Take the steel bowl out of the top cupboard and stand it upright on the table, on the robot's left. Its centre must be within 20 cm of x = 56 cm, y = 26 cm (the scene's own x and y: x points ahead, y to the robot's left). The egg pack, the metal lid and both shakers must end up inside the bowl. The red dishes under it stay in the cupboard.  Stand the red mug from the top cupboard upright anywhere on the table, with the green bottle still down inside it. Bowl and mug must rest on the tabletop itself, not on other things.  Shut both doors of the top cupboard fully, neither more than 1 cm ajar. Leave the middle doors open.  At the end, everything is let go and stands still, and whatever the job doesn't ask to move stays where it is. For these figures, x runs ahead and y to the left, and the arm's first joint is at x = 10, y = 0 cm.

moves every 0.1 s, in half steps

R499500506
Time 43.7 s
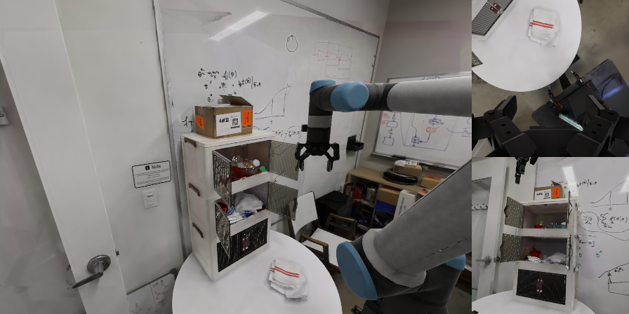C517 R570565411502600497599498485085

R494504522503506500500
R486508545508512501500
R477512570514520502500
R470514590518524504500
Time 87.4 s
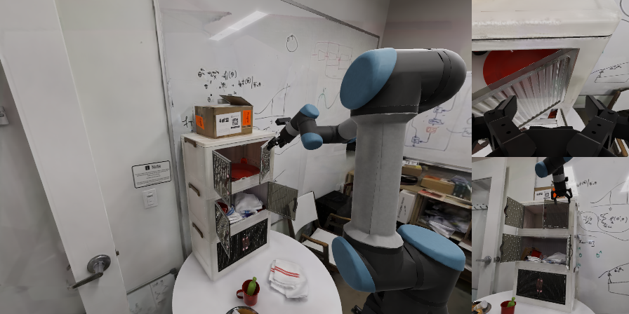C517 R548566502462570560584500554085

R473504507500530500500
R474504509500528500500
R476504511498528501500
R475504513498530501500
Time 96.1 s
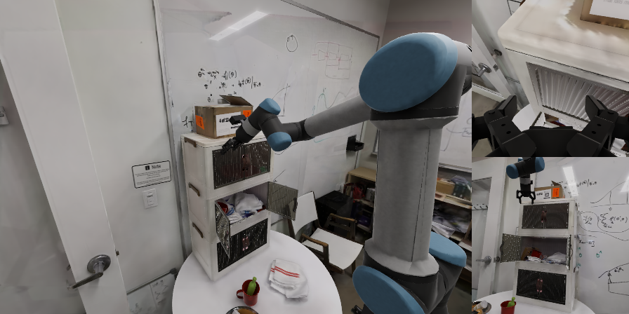C517 R487557459440569540555500583085

R538428447506500508500
R533438453506500508500
R529448461505500506500
R516472478
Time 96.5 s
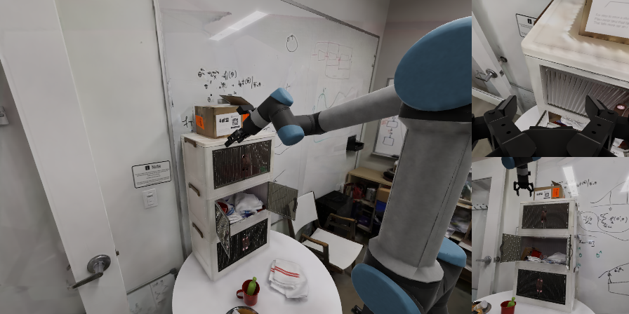C517 R493546451437565542556500583085

R507488490
hold
hold
hold
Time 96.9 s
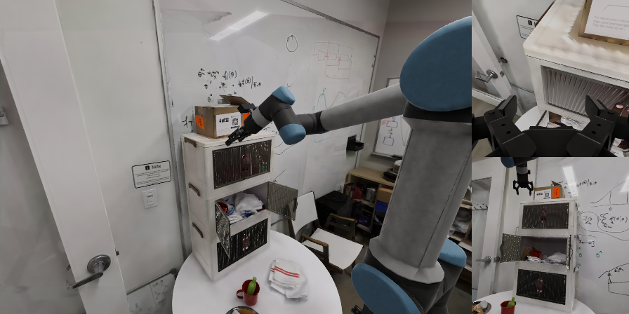C517 R493546451437565543556500583085

hold
hold
hold
hold
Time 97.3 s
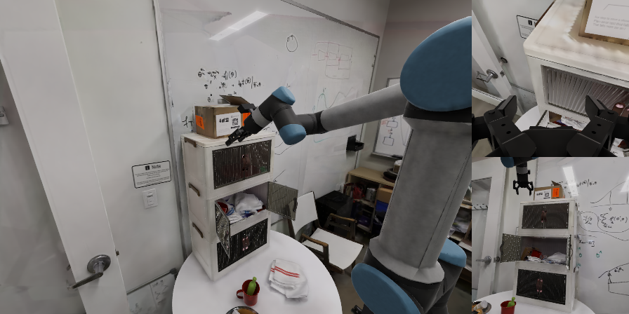C517 R493546450437565543556500583085

hold
hold
hold
hold
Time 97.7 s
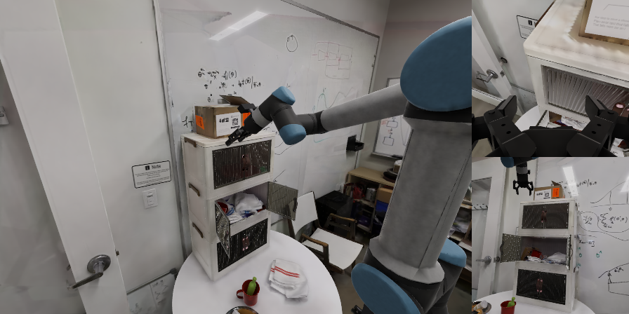C517 R493546450437565543556500583085

done
